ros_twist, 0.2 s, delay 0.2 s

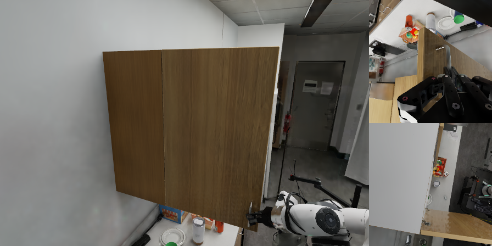R 293 405 589, 69 -43 -58, 53 85 1, 9. Camera 137 1158 1195, 52 -81 -27, -84 -54 0

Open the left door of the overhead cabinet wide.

twist: {linear: {x: -0.002, y: 0.024, z: 0.000}, angular: {x: 0.00, y: 0.00, z: -0.03}}
gripper: {position: 0.000}
